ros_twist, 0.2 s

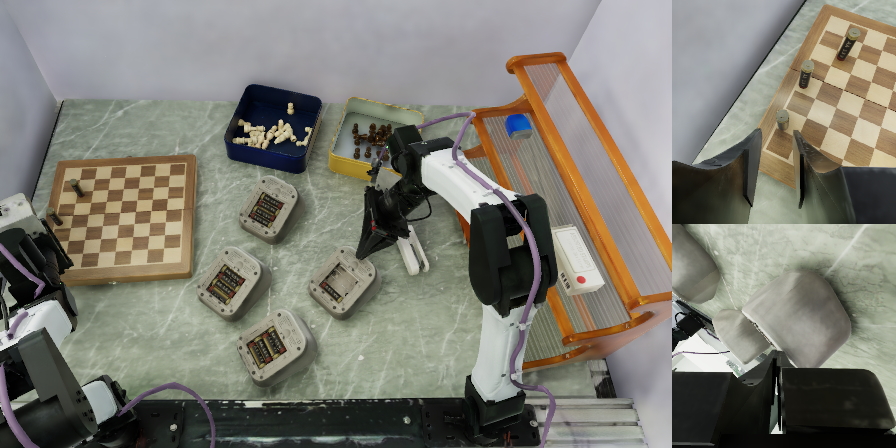R 302 -106 85, -14 55 -82, -2 -83 -55, 0. L 299 477 90, 80 46 -39, 50 -87 -1, 29. Camera -171 -6 968, 51 -5 -86, -2 -100 5

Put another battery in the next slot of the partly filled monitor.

right_twist: {linear: {x: 0.000, y: 0.000, z: 0.000}, angular: {x: 0.00, y: 0.00, z: 0.00}}
right_gripper: {position: 0.000}
left_twist: {linear: {x: 0.000, y: 0.001, z: 0.003}, angular: {x: 0.01, y: 0.01, z: 0.03}}
left_gripper: {position: 0.030}
